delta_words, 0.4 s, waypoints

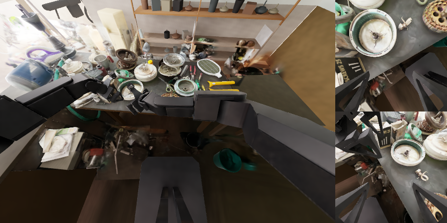R -181 444 324, -62 64 45, 59 0 81, 99. L -314 445 374, 24 91 34, 82 0 -58, 99. Base. Camera 600, 0 86 50, 100 0 0

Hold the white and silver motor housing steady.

R right 0 tipaway 0 B519500500
